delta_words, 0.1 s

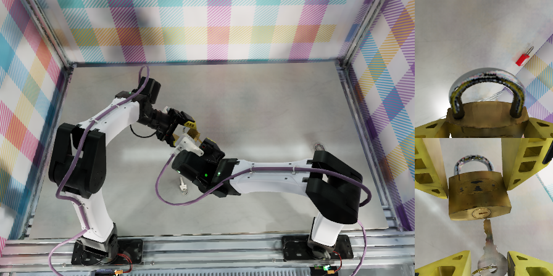R -11 806 449, -9 51 86, 59 -66 46, 23. L -56 816 500, 78 62 -4, 52 -63 58, 47. Camera 948, 0 86 51, 100 0 0

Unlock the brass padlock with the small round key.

R left 8 up 4 away 3 tipaway 1 tipleft 2 close 23 L right 2 up 1 near 1 tipnear 1 tipright 1 close 45
